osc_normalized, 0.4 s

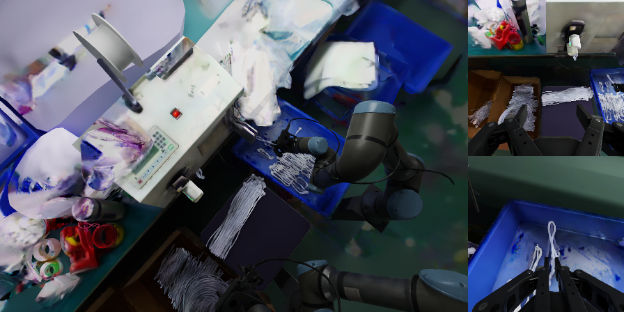R 556 -231 -178, 57 13 -81, 29 -95 5, 13. L 375 330 327, 49 0 -87, 1 -100 1, 87. Camera 477 189 1147, 14 -18 -97, -77 -64 0

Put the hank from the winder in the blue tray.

[-0.158, -0.343, -0.248, 0.062, 0.004, -0.352, 1.00, 0.000, 0.000, 0.000, 0.000, 0.000, 0.000, -0.99]
